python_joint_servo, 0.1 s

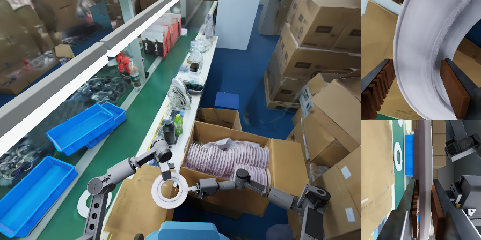R joints -19 54 -90 -4 -43 -16, 310 1 164, -14 99 -1, 0 1 100, 8. L joints -24 93 -55 -114 102 9, 389 123 175, -5 -4 -100, -94 -34 6, 38. Camera -43 10 1081, 69 4 -72, 3 -100 -2
right.servo_j([-0.335, 0.943, -1.565, -0.074, -0.758, -0.277])
right.gripper.move(0.008)
left.servo_j([-0.425, 1.625, -0.960, -1.997, 1.780, 0.151])
left.gripper.move(0.038)

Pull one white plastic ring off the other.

right.servo_j([-0.329, 0.944, -1.565, -0.071, -0.762, -0.278])
right.gripper.move(0.000)
left.gripper.move(0.000)
